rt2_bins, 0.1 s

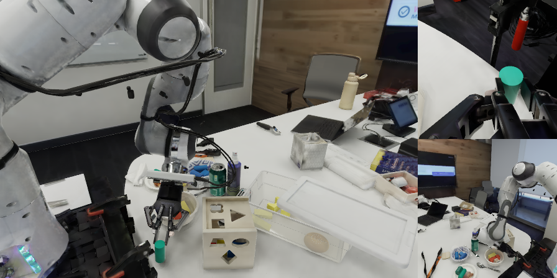R 280 -3 70, -52 -66 -54, -80 59 6, 27. Camera 131 -511 636, 46 77 -44, 86 -52 -1

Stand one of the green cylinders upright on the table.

0 128 128 128 128 128 127 255
